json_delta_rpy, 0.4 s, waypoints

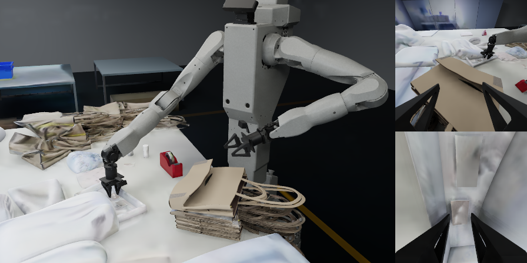R 676 -360 20, 0 3 -100, 99 -15 0, 42. L 436 164 315, 78 -53 -32, -56 -83 -1, 85. Base. Head 0 52. Camera 1720 1014 960, -73 -59 -34, -63 78 0

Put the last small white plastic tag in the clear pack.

{"right": {"position": {"x": 3.3, "y": 9.0, "z": 45.3}, "rotation": {"roll": 0.4, "pitch": -0.5, "yaw": 1.6}}, "left": {"rotation": {"roll": 0.1, "pitch": 0.0, "yaw": 0.1}, "grip": 0.95}, "head": {"pan": -0.1, "tilt": -0.1}}
